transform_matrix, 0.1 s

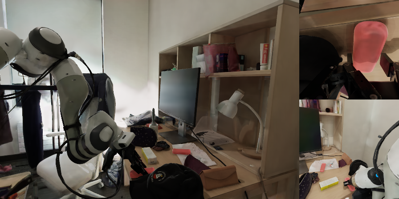R 580 59 19, 57 -24 -79, 39 92 0, 51. Camera 243 -501 432, 54 83 -12, 84 -54 1
matrix: -0.728 0.389 0.565 0.580 0.309 0.921 -0.235 0.059 -0.612 0.004 -0.791 0.019; gripper: 0.051

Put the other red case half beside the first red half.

matrix: -0.722 0.398 0.567 0.580 0.313 0.917 -0.246 0.059 -0.618 0.000 -0.786 0.048; gripper: 0.052
